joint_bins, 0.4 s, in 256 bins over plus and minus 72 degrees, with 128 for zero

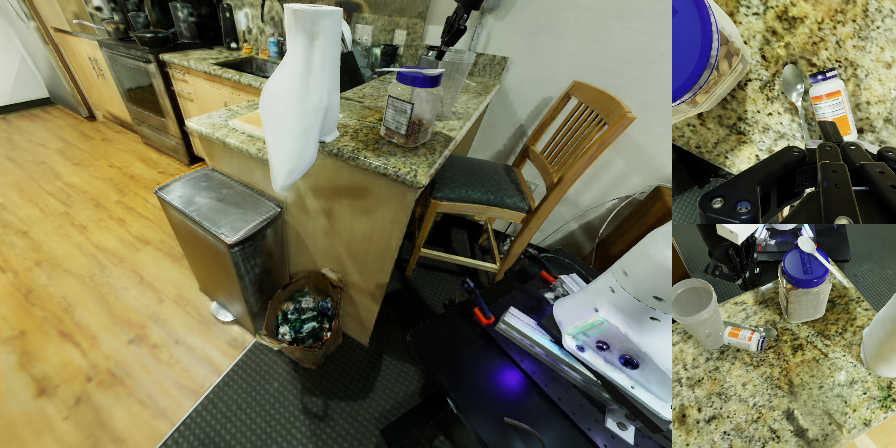R joints -12 13 1 -94 13 115 106, 665 -80 190, 18 16 -97, 85 -53 7, 1. Camera 20 599 325, 64 -38 -67, -46 -88 6

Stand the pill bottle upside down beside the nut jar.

130 133 128 136 123 121 129 118
